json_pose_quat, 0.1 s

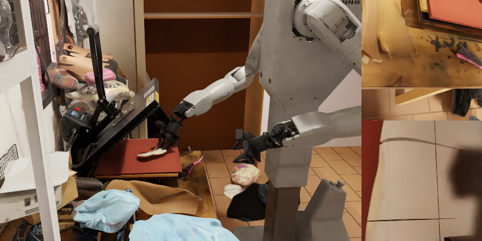R 588 -80 101, 52 45 -72, 64 -77 -2, 24. L 318 253 217, 67 -48 -57, -15 -83 53, 55. Base. Camera 650 1492 819, -9 -93 -34, -100 10 0
{"right": {"position": [0.588, -0.080, 0.101], "rotation": [0.136, -0.874, -0.312, -0.347], "gripper": 0.024}, "left": {"position": [0.318, 0.253, 0.217], "rotation": [0.286, 0.884, 0.032, 0.368], "gripper": 0.055}, "base": [0.000, 0.000, 0.000]}

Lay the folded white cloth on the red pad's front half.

{"right": {"position": [0.585, -0.088, 0.100], "rotation": [0.123, -0.878, -0.311, -0.342]}, "left": {"rotation": [0.285, 0.884, 0.033, 0.368]}}
